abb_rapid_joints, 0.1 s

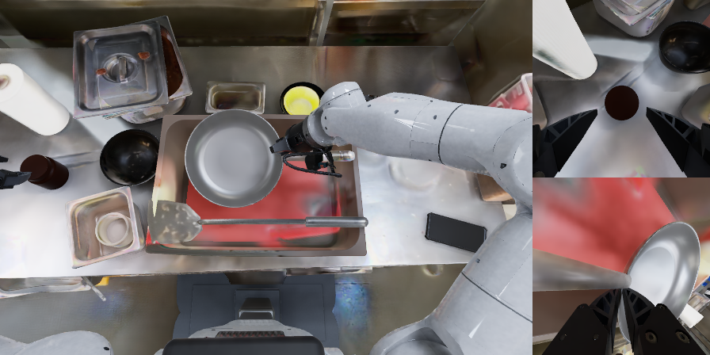R joints 30 -62 -59 -97 -39 -28 -5, 451 -58 159, 11 46 -88, -47 81 36, 3. L joints 56 -17 -63 -46 -13 21 -75, 404 617 137, 36 -21 -91, -50 -87 0, 89. Camera 136 -13 857, 32 -2 -95, 0 -100 2
T_ROB_R: MoveAbsJ [30.2,-62.1,-59.4,-96.8,-38.8,-28.2,-5.1], vmax, fine, tool0;
T_ROB_R: g_MoveTo 3.4;
T_ROB_L: MoveAbsJ [56.0,-17.1,-63.4,-46.2,-13.0,20.9,-74.9], vmax, fine, tool0;
T_ROB_L: g_MoveTo 88.9;

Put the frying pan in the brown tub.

T_ROB_R: MoveAbsJ [24.8,-63.6,-58.6,-95.6,-39.1,-26.7,-4.6], vmax, fine, tool0;
T_ROB_R: g_MoveTo 0.0;
T_ROB_L: g_MoveTo 89.8;
